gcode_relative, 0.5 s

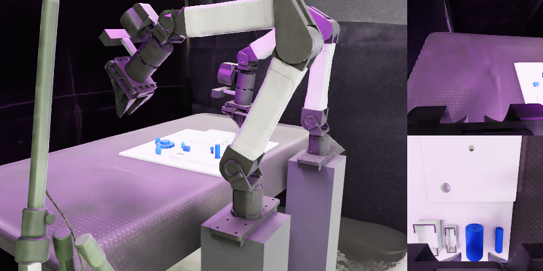R 233 -248 52, 14 0 -99, -1 -100 0, 45. L 311 266 199, 75 -1 -67, 0 -100 1, 28. Camera -328 951 382, 51 -82 -25, -85 -53 0

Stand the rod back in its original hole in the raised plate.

T1 G91 G1 X-1.7 Y61.1 Z34.0 A0.3 B-2.1 C12.6 S44.7
T2 G91 G1 X0.0 Y0.0 Z0.0 A0.0 B0.0 C0.0 S27.3
